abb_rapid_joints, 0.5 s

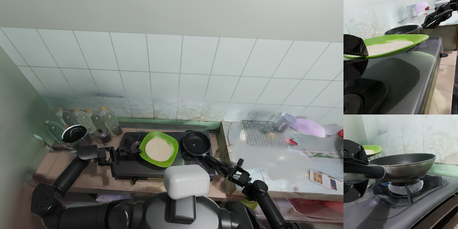R joints 21 -57 -6 -112 -144 37 -10, 406 -187 261, 56 77 -31, -27 -18 -95, 26. L joints 62 80 55 -107 -32 -50 -6, 393 269 325, 42 -74 -52, -11 53 -84, 4. Camera -89 49 1310, 64 3 -76, 7 -100 3
T_ROB_R: MoveAbsJ [21.2,-56.6,-6.0,-111.8,-144.3,37.2,-10.3], vmax, fine, tool0;
T_ROB_R: g_MoveTo 25.9;
T_ROB_L: MoveAbsJ [62.3,80.4,55.4,-107.5,-32.3,-50.0,-6.2], vmax, fine, tool0;
T_ROB_L: g_MoveTo 3.7;

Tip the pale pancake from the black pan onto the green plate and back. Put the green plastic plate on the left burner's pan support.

T_ROB_R: MoveAbsJ [21.0,-56.6,-5.2,-111.0,-144.0,37.8,-9.7], vmax, fine, tool0;
T_ROB_R: g_MoveTo 0.0;
T_ROB_L: g_MoveTo 0.0;
